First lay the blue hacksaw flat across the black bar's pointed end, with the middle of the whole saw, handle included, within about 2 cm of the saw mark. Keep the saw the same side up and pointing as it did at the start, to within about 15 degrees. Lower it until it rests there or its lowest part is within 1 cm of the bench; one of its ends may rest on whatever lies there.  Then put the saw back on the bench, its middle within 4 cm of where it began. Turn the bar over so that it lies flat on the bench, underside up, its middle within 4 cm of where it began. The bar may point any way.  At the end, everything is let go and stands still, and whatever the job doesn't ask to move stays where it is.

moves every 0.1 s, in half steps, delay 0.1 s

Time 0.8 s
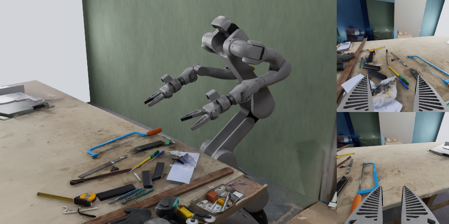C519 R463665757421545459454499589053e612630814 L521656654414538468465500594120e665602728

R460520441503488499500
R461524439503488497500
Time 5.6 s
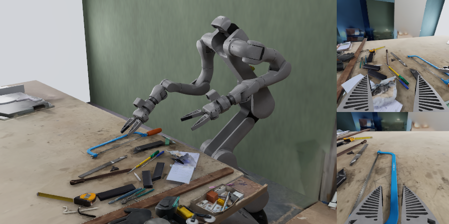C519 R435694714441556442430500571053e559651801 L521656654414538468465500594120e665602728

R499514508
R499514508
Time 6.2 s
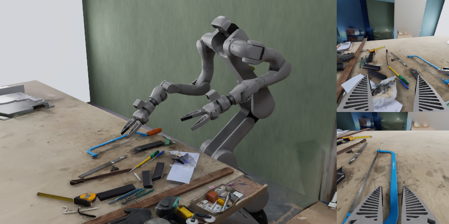C519 R435696714441556442430500571053e560651801 L521656654414538468465500594120e665602728

R497514508
R499514508
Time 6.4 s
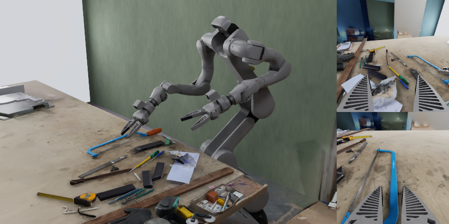C519 R435697714441556442430500571053e560651801 L521656654414538468465500594120e665602728

R500514506
R500500500500500500500
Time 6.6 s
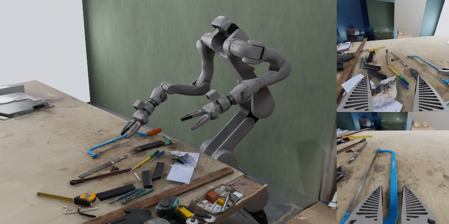C519 R435697714440555441430500571053e560651801 L521656654414538468465500594120e665602728

R500500500
hold
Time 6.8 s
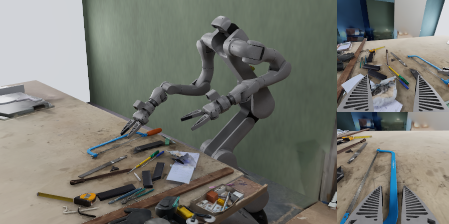C519 R435697714441555441430500571053e560651801 L521656654414538468465500594120e665602728

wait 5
R499502502500500500460
R499502502500500500460
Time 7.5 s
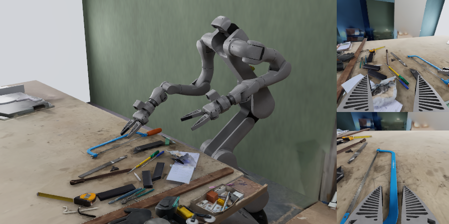C519 R435697714441555441430500571033e560651801 L521656654414538468465500594120e665602728

R500502500500500500468
R499500502500500500482
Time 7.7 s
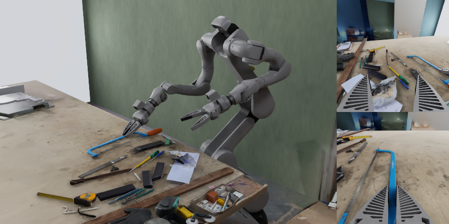C519 R435697714441555441430500571019e560651801 L521656654414538468465500594120e665602728

R499500502500500500482
R499502502500500500482
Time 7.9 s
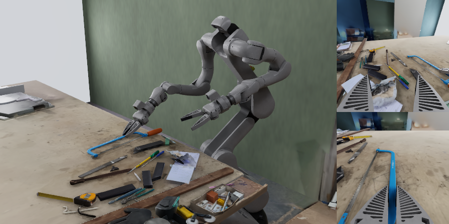C519 R435697714441555441430500571019e560651801 L521656654414538468465500594120e665602728

R503470499
R503440497
R516436474496502499490
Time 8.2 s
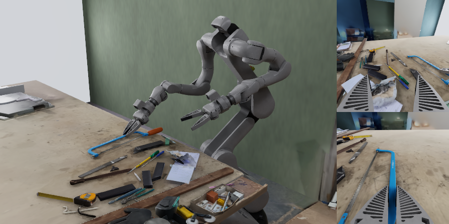C519 R436693714441556442430500571019e560651800 L521656654414538468465500594120e665602728

R530452453492504497490
R532470454492504497490
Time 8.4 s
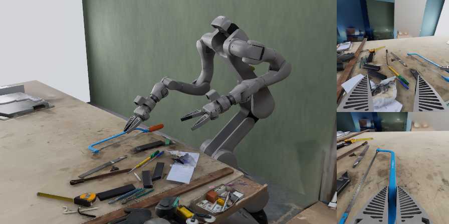C519 R439688710442556441430503572019e561650798 L521656654414538468465500594120e665602728

R532484459493506495490
R541494451491506495490
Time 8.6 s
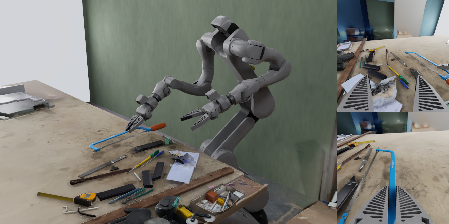C519 R442687706441556441432505573019e563650794 L521656654414538468465500594120e665602728

R544494450491504495490
R541494453493506495490
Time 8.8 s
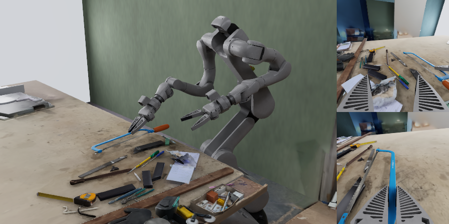C519 R447687700442555440433509574019e567649791 L521656654414538468465500594120e665602728

R542494449493506495490
R542496449491504495490
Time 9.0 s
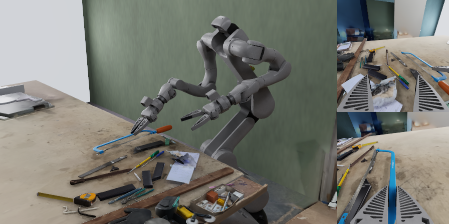C519 R452687695442555440434511575019e571648788 L521656654414538468465500594120e665602728

R531506462493504495490
R523514472495504496490
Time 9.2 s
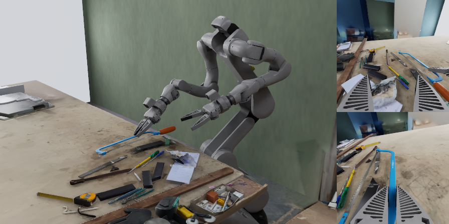C519 R455688691442555440435514575019e574647785 L521656654414538468465500594120e665602728

R519516477496504499490
R514512480496504499490
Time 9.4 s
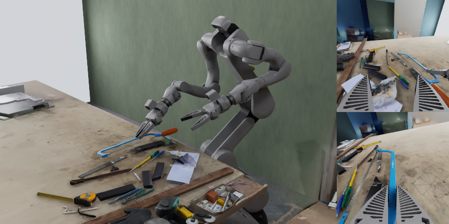C519 R457690689442555440436516576019e576647784 L521656654414538468465500594120e665602728

R507504488
R501504496
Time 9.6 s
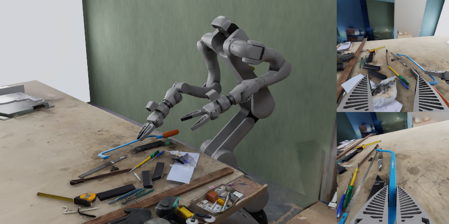C519 R458691687442555440437517576019e577646783 L521656654414538468465500594120e665602728

R499508497
R498512499e495504513
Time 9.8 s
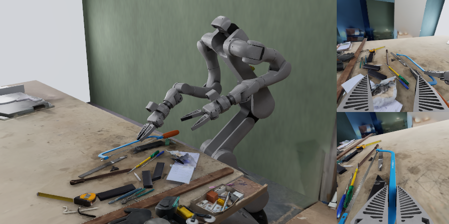C519 R458692687442555440437517576019e577646783 L521656654414538468465500594120e665602728

R498508499e494506515
R496504499
